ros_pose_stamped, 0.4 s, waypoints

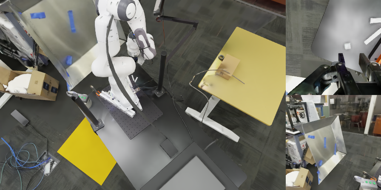R 130 -222 79, 6 3 -100, -41 91 0, 31. Camera -615 259 1280, 37 -28 -89, -63 -78 -1
pose: {position: {x: 0.1302, y: -0.2223, z: 0.0791}, orientation: {x: -0.210, y: 0.977, z: 0.009, w: 0.030}}
gripper: {position: 0.0312}

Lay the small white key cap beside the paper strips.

pose: {position: {x: 0.1325, y: -0.2231, z: 0.1007}, orientation: {x: -0.205, y: 0.978, z: 0.006, w: 0.042}}
gripper: {position: 0.0321}
